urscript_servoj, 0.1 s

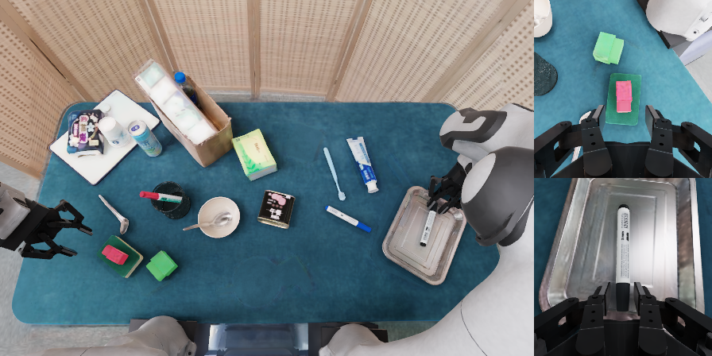R joints -16 36 -17 -110 6 114 123, 401 -519 27, -47 21 -86, 40 91 0, 28. L joints 4 -11 41 -150 -2 116 116, 238 442 153, -21 -41 -89, -89 45 1, 46. Camera 151 -4 855, 36 0 -93, 4 -100 2
servoj([-0.2835, 0.6346, -0.2888, -1.9215, 0.1008, 1.9925, 2.1389]) # right
rq_move(172) # right
servoj([0.0727, -0.1937, 0.7166, -2.6249, -0.0354, 2.0182, 2.0208]) # left
rq_move(118) # left

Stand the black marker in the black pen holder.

servoj([-0.2835, 0.6341, -0.2899, -1.9213, 0.1035, 1.9922, 2.1389]) # right
rq_move(255) # right
